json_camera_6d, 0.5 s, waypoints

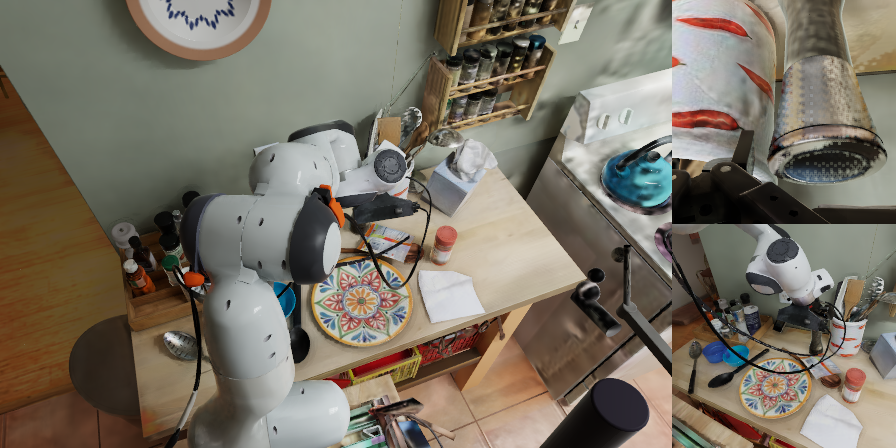R 66 -100 1276, -12 5 99, -98 15 -12, 88. Camera 1126, 0 -61 -79
{"arm": {"position": [0.066, -0.100, 1.276], "rotation": [0.154, 0.988, -0.028, -0.981, 0.149, -0.124], "gripper": 0.088}}

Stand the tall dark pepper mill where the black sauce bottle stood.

{"arm": {"position": [0.068, -0.102, 1.281], "rotation": [0.152, 0.988, -0.028, -0.983, 0.148, -0.113], "gripper": 0.051}}
